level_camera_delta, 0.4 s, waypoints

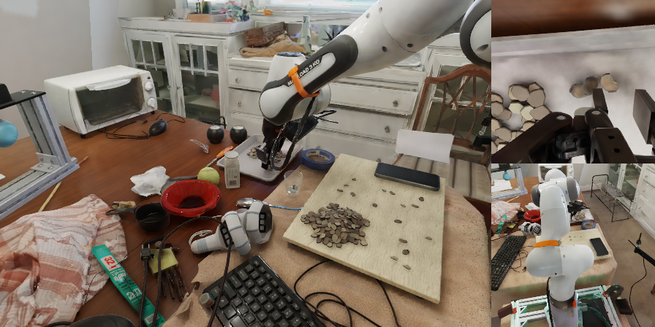R 69 471 797, -11 99 12, -60 2 -80, 27. Camera 501, 0 51 86, 100 0 0

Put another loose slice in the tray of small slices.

R545436470496500495499
